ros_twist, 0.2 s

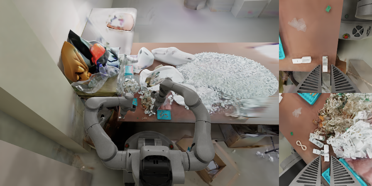R 519 -46 55, -11 20 -97, 70 -68 -22, 23. L 464 262 44, -2 26 -96, -100 -4 1, 24. Camera -131 50 1296, 57 3 -82, 2 -100 -3

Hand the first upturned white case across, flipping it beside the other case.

right_twist: {linear: {x: 0.000, y: 0.000, z: 0.000}, angular: {x: 0.00, y: 0.00, z: 0.00}}
right_gripper: {position: 0.025}
left_twist: {linear: {x: 0.004, y: -0.006, z: 0.084}, angular: {x: 0.00, y: 0.00, z: 0.00}}
left_gripper: {position: 0.024}
